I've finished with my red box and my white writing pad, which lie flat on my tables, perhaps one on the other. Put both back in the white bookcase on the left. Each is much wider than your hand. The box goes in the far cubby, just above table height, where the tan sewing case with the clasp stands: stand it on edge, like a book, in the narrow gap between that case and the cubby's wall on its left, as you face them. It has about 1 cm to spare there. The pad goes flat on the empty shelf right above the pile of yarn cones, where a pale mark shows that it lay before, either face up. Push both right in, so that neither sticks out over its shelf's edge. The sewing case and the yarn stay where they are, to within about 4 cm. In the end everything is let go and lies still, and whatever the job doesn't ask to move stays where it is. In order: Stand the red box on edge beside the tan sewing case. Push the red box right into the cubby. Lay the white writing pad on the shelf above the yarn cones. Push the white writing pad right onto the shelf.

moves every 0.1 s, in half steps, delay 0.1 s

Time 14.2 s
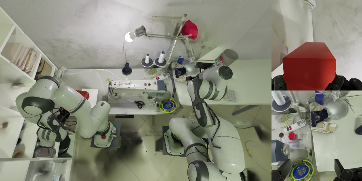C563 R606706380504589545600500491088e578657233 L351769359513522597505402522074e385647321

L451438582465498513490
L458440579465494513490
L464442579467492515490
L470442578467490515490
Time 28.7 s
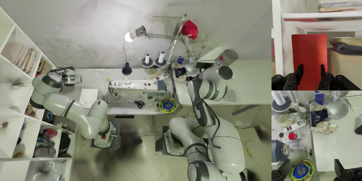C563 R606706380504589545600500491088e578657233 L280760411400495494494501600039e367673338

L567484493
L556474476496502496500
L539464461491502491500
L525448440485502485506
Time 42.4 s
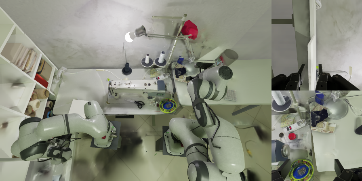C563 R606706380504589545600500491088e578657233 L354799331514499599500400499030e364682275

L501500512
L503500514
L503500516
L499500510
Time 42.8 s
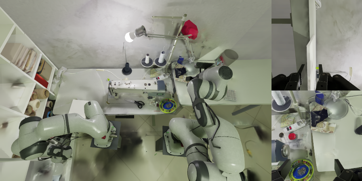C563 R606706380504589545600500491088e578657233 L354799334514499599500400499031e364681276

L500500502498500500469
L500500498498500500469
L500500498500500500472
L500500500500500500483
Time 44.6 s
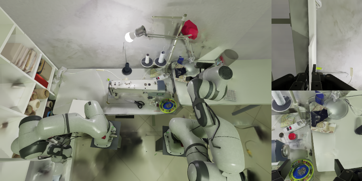C563 R606706380504589545600500491088e578657233 L354797335514500599500400500007e365679278

L493428515492504503493
L483426533486508505493
L474434546479512506493
L464434569473516512493
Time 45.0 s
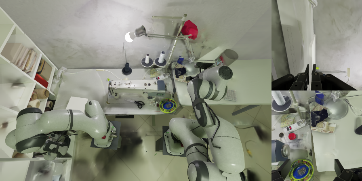C563 R606706380504589545600500491088e578657233 L351784339518507598504400507007e372663285

L460430581467516515493
L461428585466514519493
L463432583468512524493
L465438584470510526493
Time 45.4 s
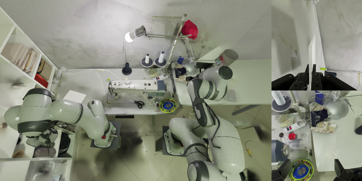C563 R606706380504589545600500491088e578657233 L343769355527532591519406528007e386645301

L467442586468510526493
L471444588470508528493
L471448586472506530493
L475454584472504530493
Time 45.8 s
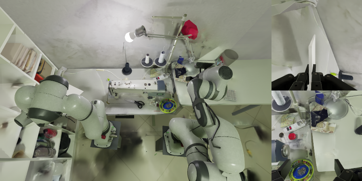C563 R606706380504589545600500491088e578657233 L336757374524556579540420545007e404635311

L477456586472504530493
L479460587471504532493
L479462585471504532493
L483468585469502532493
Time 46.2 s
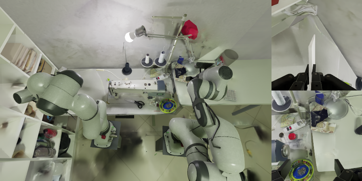C563 R606706380504589545600500491088e578657233 L331748392511575565558442556007e416632317

L487468589470502530493
L491474592470502530493
L493478590470502530493
L497486588469502532493
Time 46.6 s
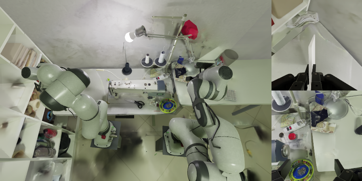C563 R606706380504589545600500491088e578657233 L330741411495588548570469564007e420631321

L505488585469502532493
L511492565471502534493
L512494551475502536493
L516498525479504538493
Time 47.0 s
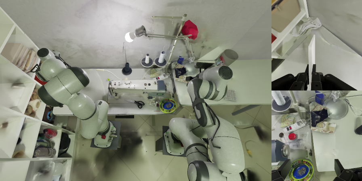C563 R606706380504589545600500491088e578657233 L333740427476593529576499565007e417633325

L519500510483504541493
L513498483483504541493
L512494473483504541493
L511490463481504539493
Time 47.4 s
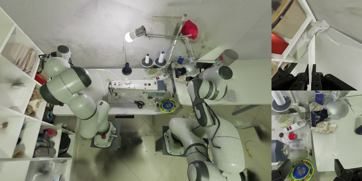C563 R606706380504589545600500491088e578657233 L337741427452586517575530560007e420632325

L511488459481504539493
L510488453479504538493
L508488450477504538493
L506488448477504536493
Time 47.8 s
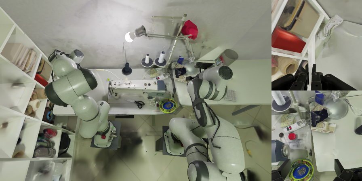C563 R606706380504589545600500491088e578657233 L339739417431572506565558550007e427631323

L506486446477504534493
L505482442477504534493
L505482440475504536493
L503482438475504536493e515498487
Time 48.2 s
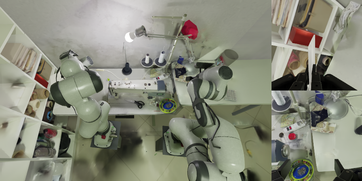C563 R606706380504589545600500491088e578657233 L340737405415553497549580536007e434631322

L501482436477502536493e511498489
L499480434477502534493
L499478432475504534493
L499476434477504534493
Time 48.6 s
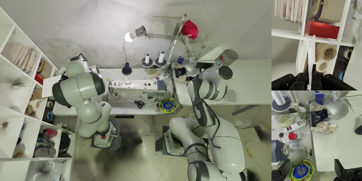C563 R606706380504589545600500491088e578657233 L340734391405529490527594519007e436630320

L501478438479504532493
L500482450484502527493
L497486458486502523493
L496488474491502517493
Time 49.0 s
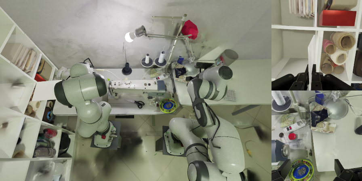C563 R606706380504589545600500491088e578657233 L340730378401507488507600504007e438630320

L497494482495502512493
L498494496498502506493
L500496502
L500498504
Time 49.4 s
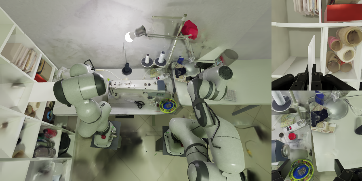C563 R606706380504589545600500491088e578657233 L340729374401500488500600500007e437631321

hold
hold
hold
hold
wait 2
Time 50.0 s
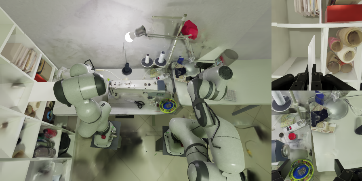C563 R606706380504589545600500491088e578657233 L340728375401500489500600500007e436631321

L470504496
L441506489
L425510486
L429510490
L434506495
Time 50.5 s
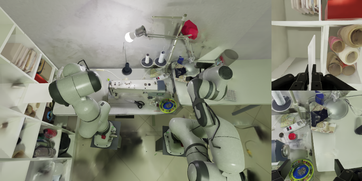C563 R606706380504589545600500491088e578657233 L329730372401499489499600500007e430631323

L433506491
L429510490
L430508493
L433508491
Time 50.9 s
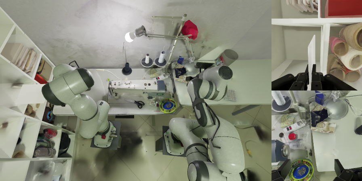C563 R606706380504589545600500491088e578657233 L315731370401499489499600500007e421632325

L431508489500498498493
L431506491
L432506493
L432510493
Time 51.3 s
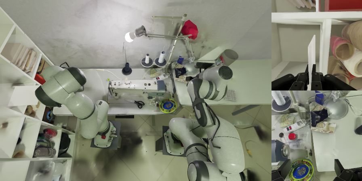C563 R606706380504589545600500491088e578657233 L301732368401500488500600500007e412634325

L431514491
L448512494
L466514497
L482514505
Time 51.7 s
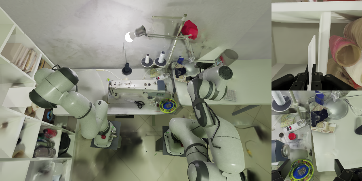C563 R606706380504589545600500491088e578657233 L289735366401500488500600500007e403637325

L488510503500500500530
L492504499500500500530
L500498500500500500529
L502500500500500500519
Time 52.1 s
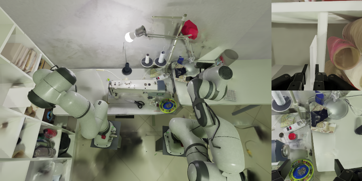C563 R606706380504589545600500491088e578657233 L287736366401500488500600500023e401638326

L502502498500500498510
hold
hold
hold
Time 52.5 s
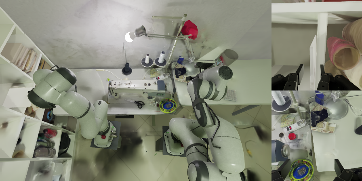C563 R606706380504589545600500491088e578657233 L287736366401500488500600500037e401638326

hold
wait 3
L524500502
L544500503
L540498503
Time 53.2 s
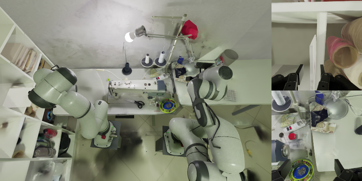C563 R606706380504589545600500491088e578657233 L289737366401501488501600500037e402638326

L529502492
L517512483500500498500
L521512486
L513506489500504500500
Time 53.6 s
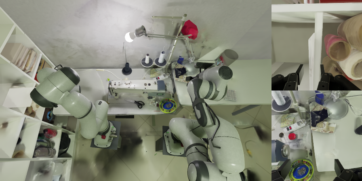C563 R606706380504589545600500491088e578657233 L296738364401502488502600500037e405636326

L505508490
L501510488500502498500
L499508490
L499508492502502498500
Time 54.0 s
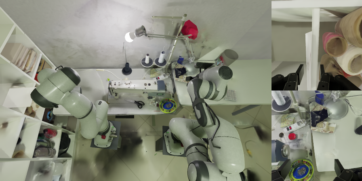C563 R606706380504589545600500491088e578657233 L297740362401502489502600500037e406636325

L501510488
L501508490500504498500
hold
hold
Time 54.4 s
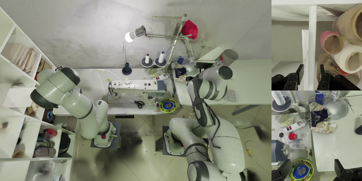C563 R606706380504589545600500491088e578657233 L297741360401504490504600500037e406636325

hold
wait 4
L490504499
L480506500
L468504499
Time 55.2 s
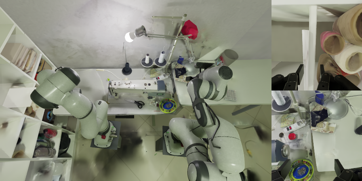C563 R606706380504589545600500491088e578657233 L296741360400504491504600500037e406636324

L462502499
L460500497
L462500497
L476500498
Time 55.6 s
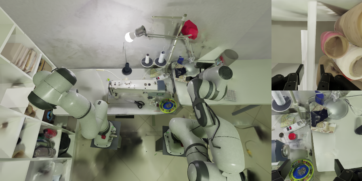C563 R606706380504589545600500491088e578657233 L289742360400503491503600500037e402637324

L482500501
L484500501
L480502498
L486502499
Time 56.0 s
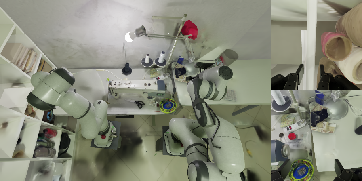C563 R606706380504589545600500491088e578657233 L286741360400503491503600500037e400638324

L488502499
L486500501
L482500499
L482502499
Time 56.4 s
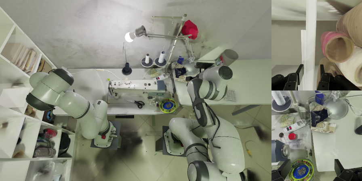C563 R606706380504589545600500491088e578657233 L283742360400503491503600500037e398639324

L490502499
L494500500
L498500500
hold
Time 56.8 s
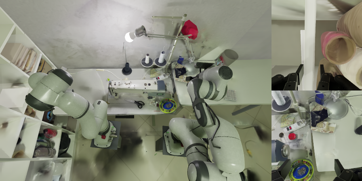C563 R606706380504589545600500491088e578657233 L282742359400504491504600500037e398639324

L516500501
L532500503
L556498502
L566496503
L554494500
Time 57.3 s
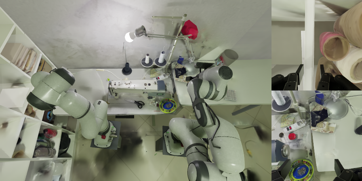C563 R606706380504589545600500491088e578657233 L289742360400504491504600500037e401638324

L538494499
L516496497
L506498498
hold
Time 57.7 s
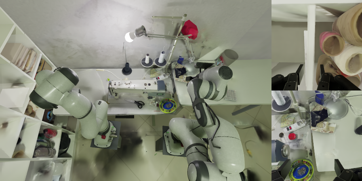C563 R606706380504589545600500491088e578657233 L295742360400504491504600500037e405636325

hold
hold
hold
hold
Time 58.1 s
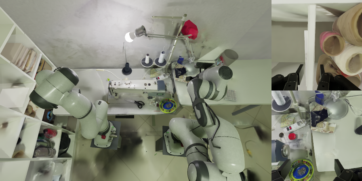C563 R606706380504589545600500491088e578657233 L295742360400504491504600500037e405636325

hold
hold
hold
hold
